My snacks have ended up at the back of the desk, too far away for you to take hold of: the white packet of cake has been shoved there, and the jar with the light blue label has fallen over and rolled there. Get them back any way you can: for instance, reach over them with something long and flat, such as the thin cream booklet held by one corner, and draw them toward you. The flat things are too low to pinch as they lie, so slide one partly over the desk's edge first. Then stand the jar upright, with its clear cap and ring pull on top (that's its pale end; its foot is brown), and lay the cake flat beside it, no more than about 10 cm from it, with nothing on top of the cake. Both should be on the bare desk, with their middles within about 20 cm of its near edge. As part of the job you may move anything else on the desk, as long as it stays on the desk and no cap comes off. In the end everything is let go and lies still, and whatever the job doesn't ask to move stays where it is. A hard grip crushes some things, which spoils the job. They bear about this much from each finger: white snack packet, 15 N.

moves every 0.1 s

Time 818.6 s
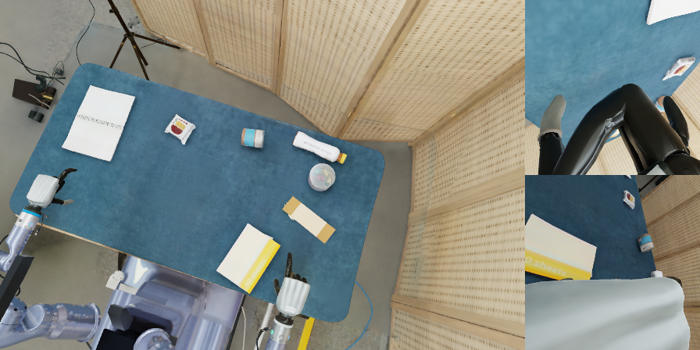C576 R511783249465560572535437569105e503729166 L324806322562576522523456587105e281730252

R499501505497500501494
R497503510495500503494
R494506519490500505486
R493508526486500506488
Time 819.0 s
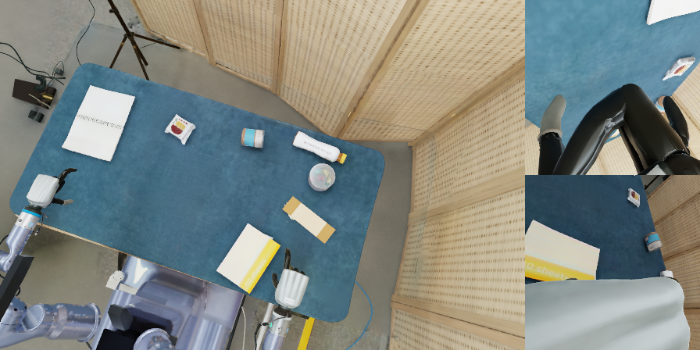C576 R509785255462565566538446575091e504723171 L324806322562576522523456587105e281730252

R491510529484499508492
R490513529483500508500
R489515527482500508500
R488516525482500509500
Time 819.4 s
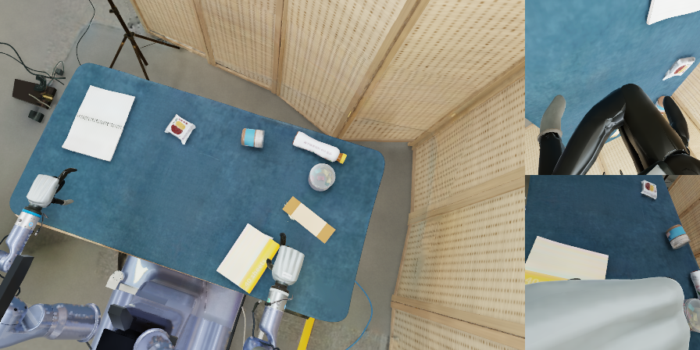C576 R505791266453574548543472586086e504711182 L324806322562576522523456587105e281730252

R488519521482500508500
R486521520482501508500
R484523518482501509500
R483524516483501509500
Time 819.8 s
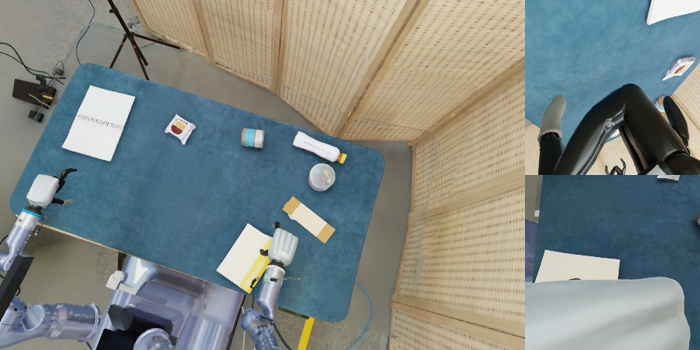C576 R499800274444578529545499589086e501704195 L324806322562576522523456587105e281730252

R483527513483501508500
R482529512482502509500
R480530509482502509500
R480530507483502509500
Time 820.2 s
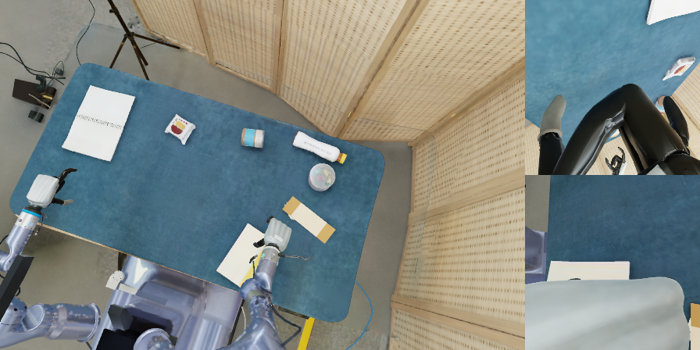C576 R493812279436576511546527584085e496703210 L324806322562576522523456587105e281730252

R486521504489501506500
R488520502492500504500
R491523501491501504500
R489522501492500504500
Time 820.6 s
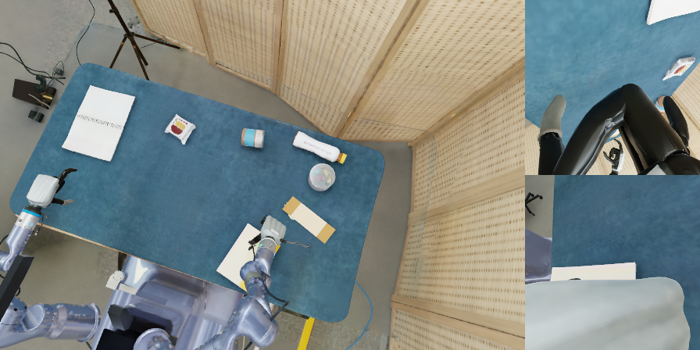C576 R489820280431573502545540580085e492706220 L324806322562576522523456587105e281730252

R493518501495500502500
R496516500
R497514499
R499511499499500501500
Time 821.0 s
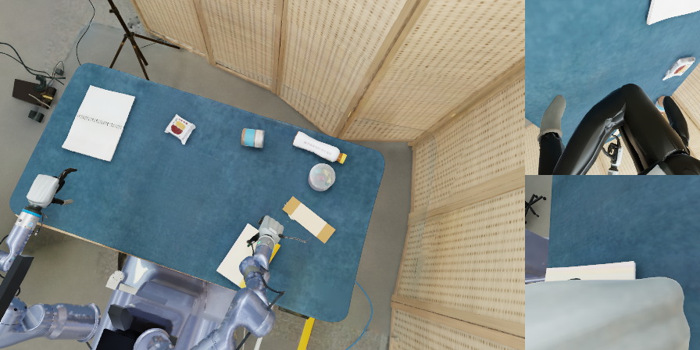C576 R487826280431572500545543578085e490710224 L324806322562576522523456587105e281730252

R499509500
R499507500
R499507499
R500507499
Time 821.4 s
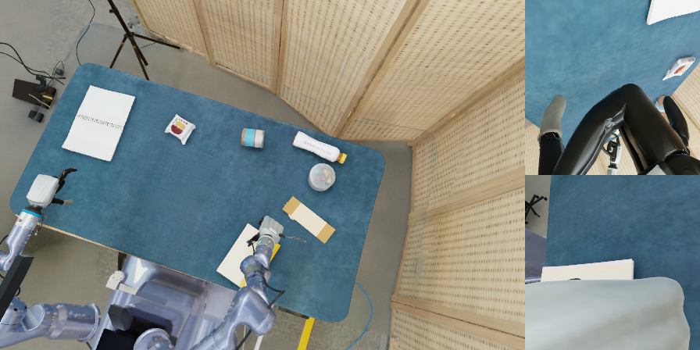C576 R487829280430572499544544578085e491712225 L324806322562576522523456587105e281730252

R500508499
R499506500
R500502500
hold
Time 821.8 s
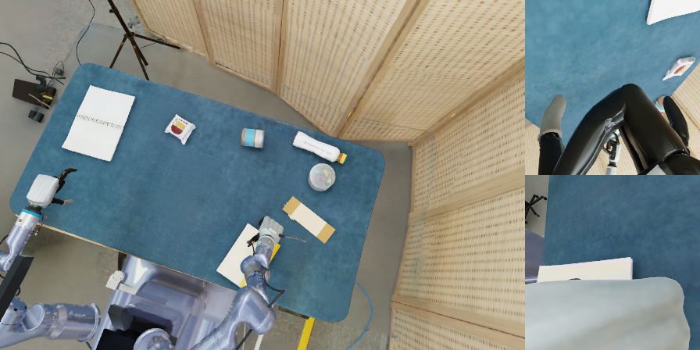C576 R487831280430571499544544578085e491714225 L324806322562576522523456587105e281730252

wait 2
R500503500
R500505500
R500506499
R500505500
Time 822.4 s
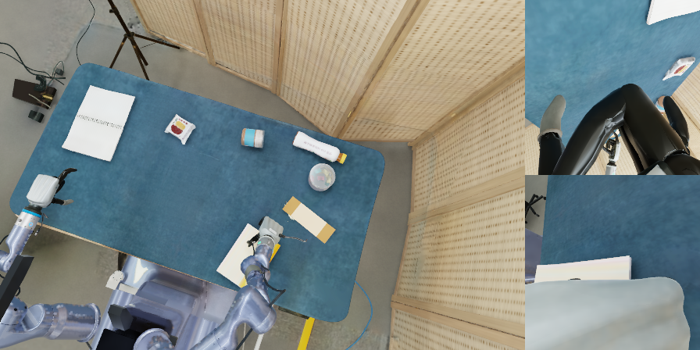C576 R487832280430571499544544578085e491715225 L324806322562576522523456587105e281730252

R500505500
R499506500
R499506499
R500506500
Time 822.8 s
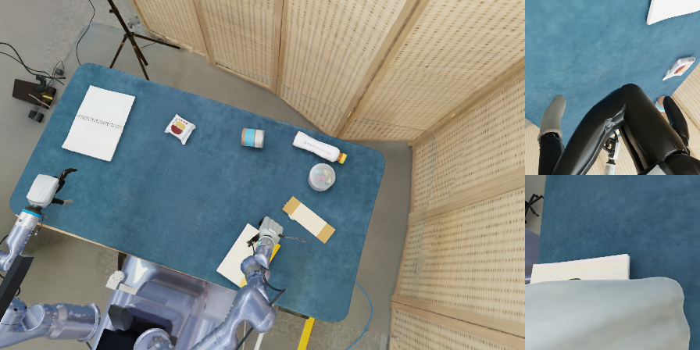C576 R487835280430571499544544578085e492718225 L324806322562576522523456587105e281730252

R500506500
R500500500
R500500500
hold
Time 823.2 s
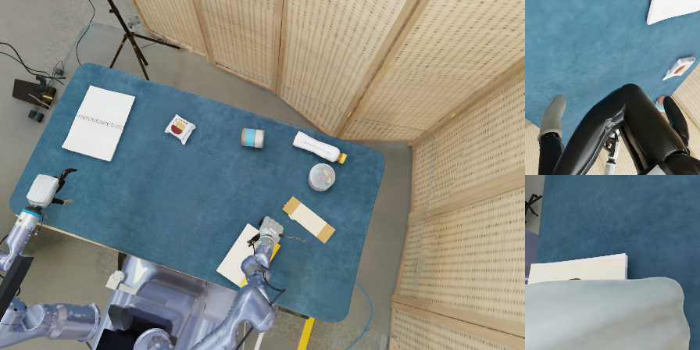C576 R488835281430571499544544578084e492718225 L324806322562576522523456587105e281730252

R500500499
R500499499
hold
hold
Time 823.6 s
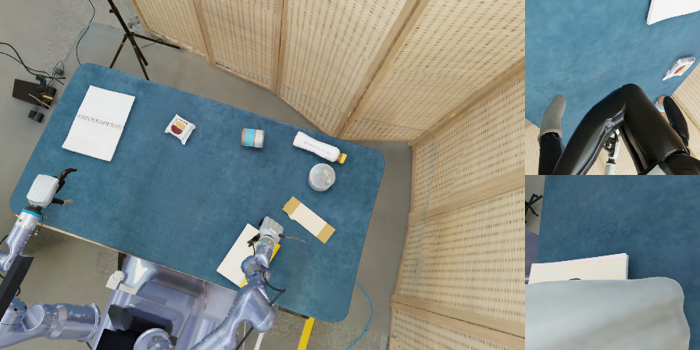C576 R488835281430571499544544578084e492717225 L324806322562576522523456587105e281730252

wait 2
R500489500
R500479500
R500483499
R499493495
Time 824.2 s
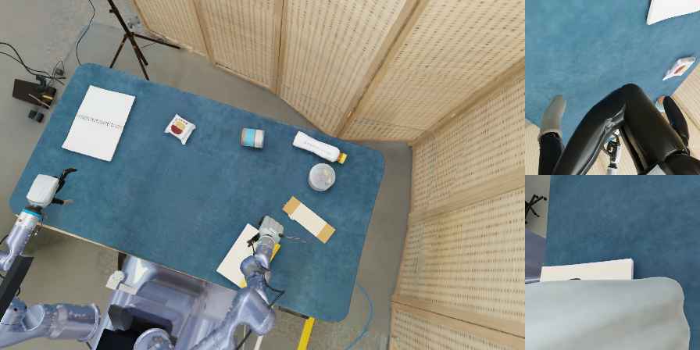C576 R487829280430572499544544578084e491713225 L324806322562576522523456587105e281730252

R497499489
R498499487
R495500481
R494500477
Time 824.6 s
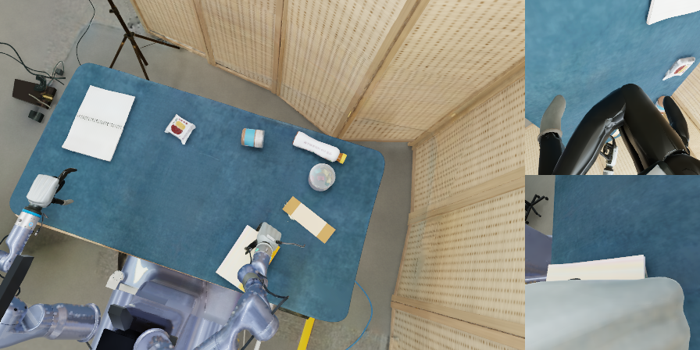C576 R485829273430571499544545578084e493711221 L324806322562576522523456587105e281730252

R493501475
R494500476
R497500486
R498500489
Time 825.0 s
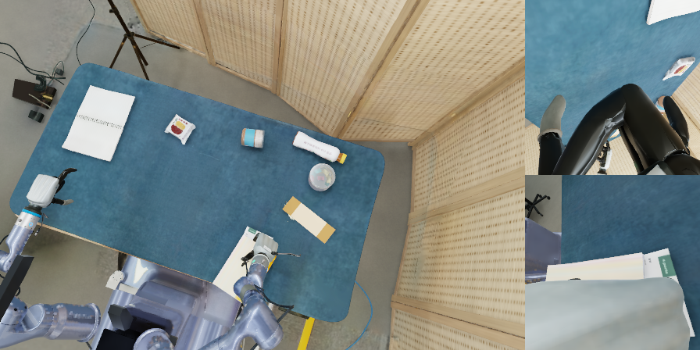C576 R482829265430571499544545578084e495710217 L324806322562576522523456587105e281730252

R497499487
R497500489
R501488498
R502475503
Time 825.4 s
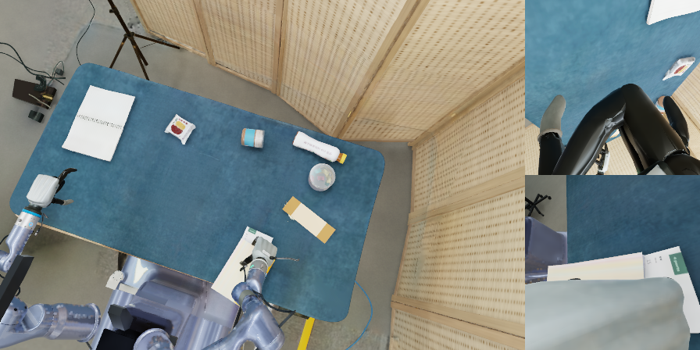C576 R481826262430571499544545578084e496708216 L324806322562576522523456587105e281730252

R502482504
R500495501
hold
hold
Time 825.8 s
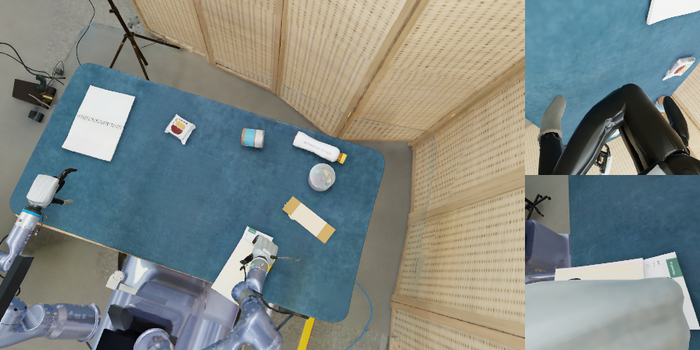C576 R482823263430571499544544578084e495704214 L324806322562576522523456587105e281730252

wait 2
R501499496501502502500
R503498491501504504500
R508496481502508508485
R509494475503510511485
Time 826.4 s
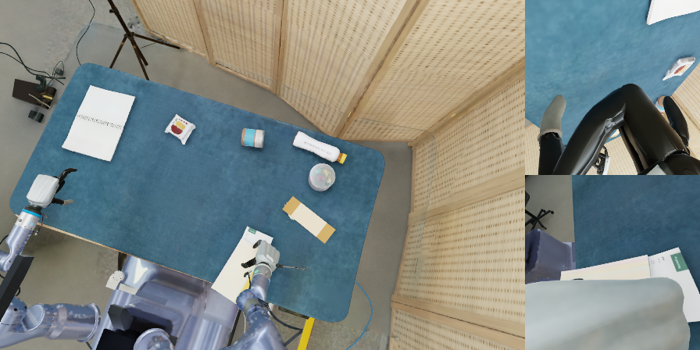C576 R483821258424565507547547575073e499705205 L324806322562576522523456587105e281730252

R511494469503512512484
R511493469504512513489
R511494468503512513490
R511494469502512513494
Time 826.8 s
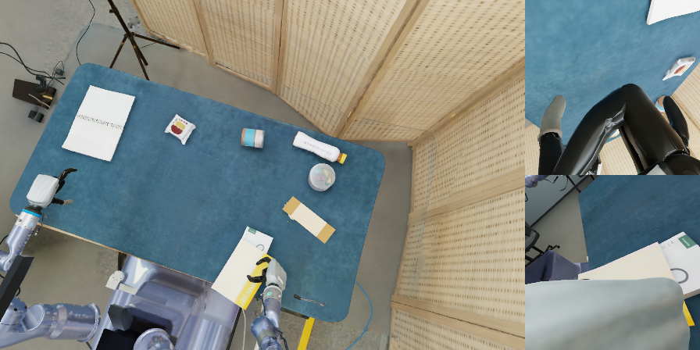C576 R487819247416550523550552570055e504708183 L324806322562576522523456587105e281730252

R509494471502512513500
R508495473502512514500
R507496474502513514500
R507496474502513514500
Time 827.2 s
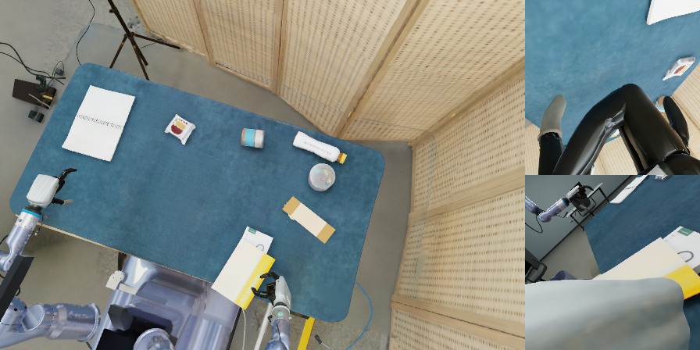C576 R491816235414530541551560562052e498717157 L324806322562576522523456587105e281730252

R506496476502513515500
R505496478501514516500
R503497480501513516500
R503498481501513515500
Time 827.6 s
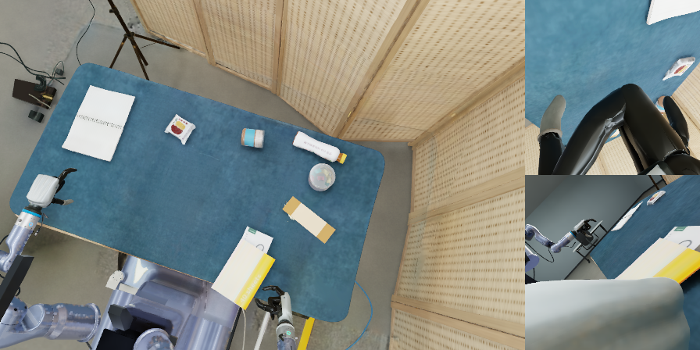C576 R493815226419511558547570553052e492724145 L324806322562576522523456587105e281730252

R502499482501513515500
R503499482501513515500
R502500484500513515500
R501502485499513515500
